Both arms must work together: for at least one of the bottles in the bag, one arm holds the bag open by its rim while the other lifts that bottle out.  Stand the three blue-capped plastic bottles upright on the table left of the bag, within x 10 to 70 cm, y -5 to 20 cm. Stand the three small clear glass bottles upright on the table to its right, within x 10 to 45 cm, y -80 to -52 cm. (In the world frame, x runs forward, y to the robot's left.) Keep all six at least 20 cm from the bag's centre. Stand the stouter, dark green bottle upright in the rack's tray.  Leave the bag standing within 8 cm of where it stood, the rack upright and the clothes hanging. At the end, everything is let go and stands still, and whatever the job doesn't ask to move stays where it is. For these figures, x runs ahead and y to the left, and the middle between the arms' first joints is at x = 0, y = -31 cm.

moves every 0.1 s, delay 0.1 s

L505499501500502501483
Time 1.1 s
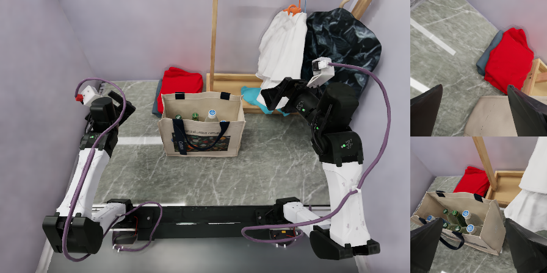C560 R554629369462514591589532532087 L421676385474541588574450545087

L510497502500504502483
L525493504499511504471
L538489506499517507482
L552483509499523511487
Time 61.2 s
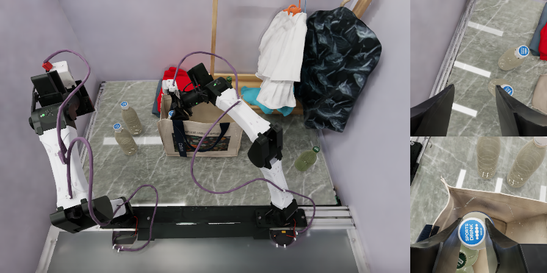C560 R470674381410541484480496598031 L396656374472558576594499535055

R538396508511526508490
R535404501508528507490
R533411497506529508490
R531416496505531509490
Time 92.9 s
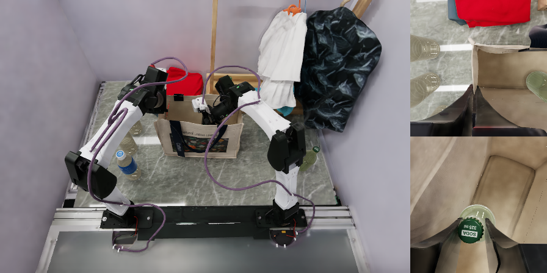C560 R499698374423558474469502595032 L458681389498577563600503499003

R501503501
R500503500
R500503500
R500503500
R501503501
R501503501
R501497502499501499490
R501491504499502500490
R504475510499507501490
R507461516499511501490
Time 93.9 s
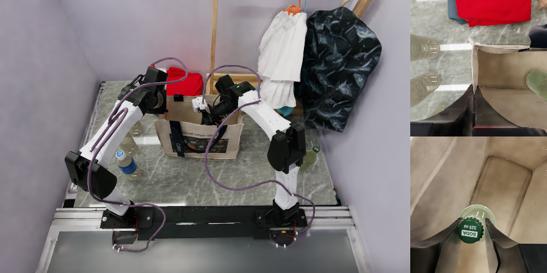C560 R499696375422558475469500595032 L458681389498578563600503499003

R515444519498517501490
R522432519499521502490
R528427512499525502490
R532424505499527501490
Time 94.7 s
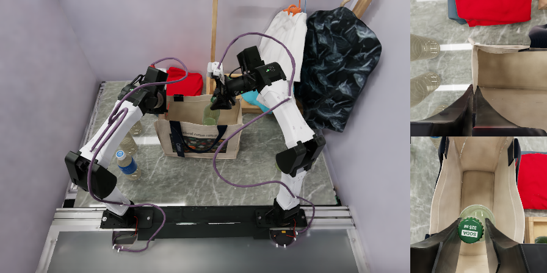C560 R509657381414550508506495600032 L458681389498578563600503499003

R542419492508535506490
R544425492508536506490
R547433488507537506490
R551437484507538507490
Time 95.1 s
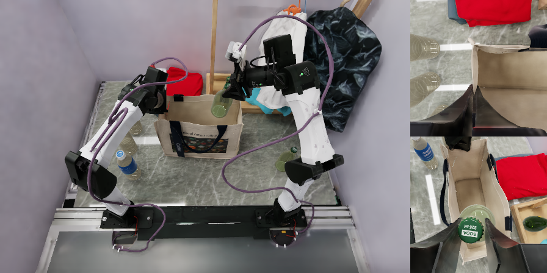C560 R519635375416544531531492595032 L458681389498578563600503499003

R558454476504538504490
R564468469501538502490
R565489470498537499490
R563505474496536496490
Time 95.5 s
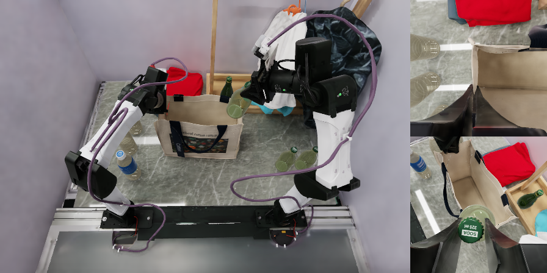C560 R534624361425541552555494584032 L458681389498578563600503499003

R553528488493533495490 L500500500500500500540
R546541503493531494490 L500500500500500500540
R538553519494529494490 L500500500500500500540
R534554529498528495490 L500501500500501501517
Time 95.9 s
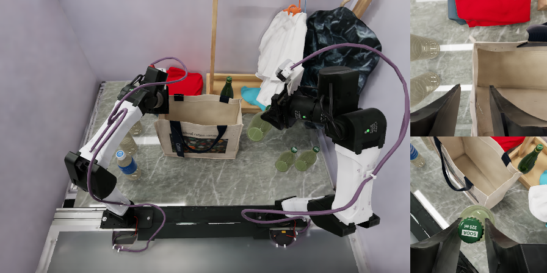C560 R547637348439554558570502571032 L458680389499577564600502500043

R530553537504527496490 L500498500500501501512
R529552540508527497490 L500494500500501501506
R528553541512527498490 L501483498
R529553542513528499490 L503472496501501500500
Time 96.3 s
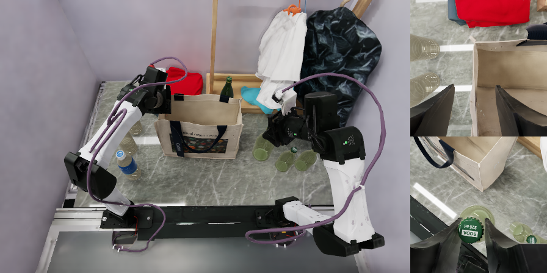C560 R553661348451563560580506559032 L458679389499577564600502500055

R529551543515528499490 L503464490500500501500
R530548544515528499490 L503469483497500502500
R531541544517527498490 L501481479493500504500
R532535543517526497490 L498490479492499505500
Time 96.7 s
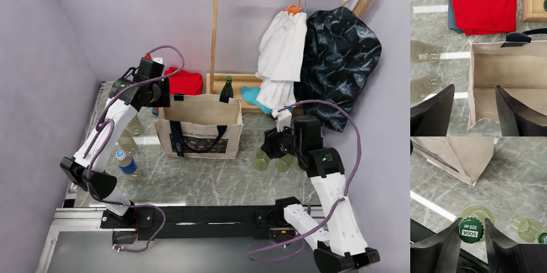C560 R557685350461564566588505547032 L460664387503572569600497498055

R531528540517524497490 L496499483491498506500
R529522537516522497490 L495504487492498506500
R525518532514520497490 L495507493493498506500
R521516528512518497490 L495509497494498506500
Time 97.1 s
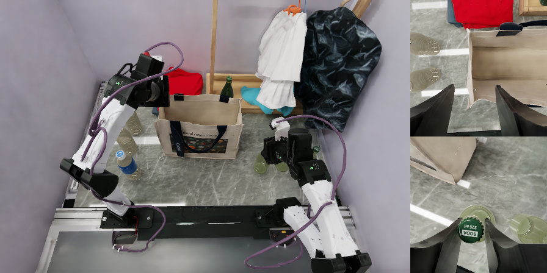C560 R562700353469563571593503537032 L460661382503575566600498498055

R518512522509516497490 L497509500495498505500
R515509518507514498490 L497508501496498505500
R515500519508513498490 L498507501497499505500
R514494520509512497490 L498506502497499505500
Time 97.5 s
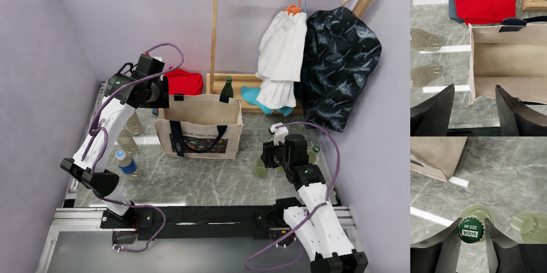C560 R563707352472564571594504533032 L460662382501576565600500499055

R514491521509512497490 L499506502498499504500
R515491521509511497490 L498504501498499503500
R515491521509511497490 L498502500
R514491521509511496490
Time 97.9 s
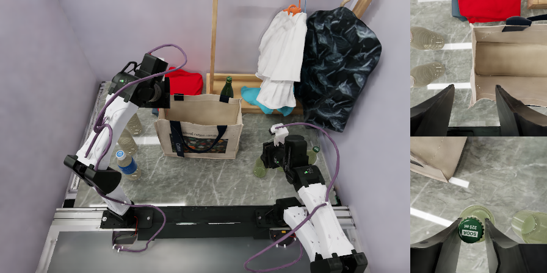C560 R563707353472564572594505532032 L459663382498578563600503500055

R513491520508510496490
R513491518508509496490
R511491515507508497490
R508492512506506498490
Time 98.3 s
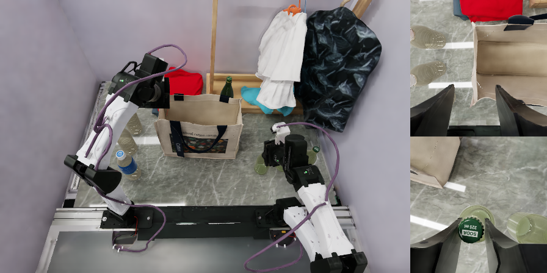C560 R565706355477561576596502527032 L459663382497578563600504500055

R505494508504504498490
R503497504503502499490
R501498501
hold
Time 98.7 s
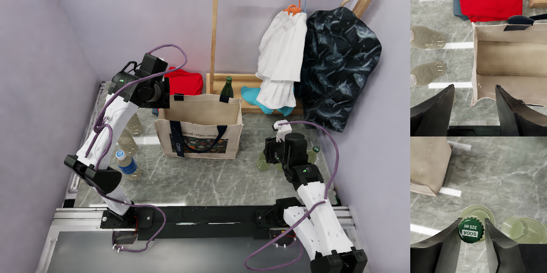C560 R567705358482559578597500523032 L459663382497578563600504500055

R499499498
R499499499
hold
hold
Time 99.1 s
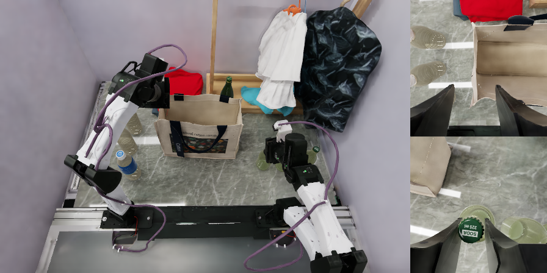C560 R567705358482559579597499523032 L459663382497578563600504500055

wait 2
R500501499499499500525
R500501499499499500524
R499500499499499500523
R499509494494499499500
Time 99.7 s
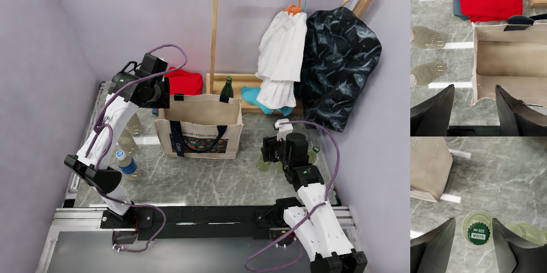C560 R566700360480552583597499524055 L459663382497578563600504500055

R501514491492499498500
R502515491491500498500
R502514491492500498500
R501512491493500498500
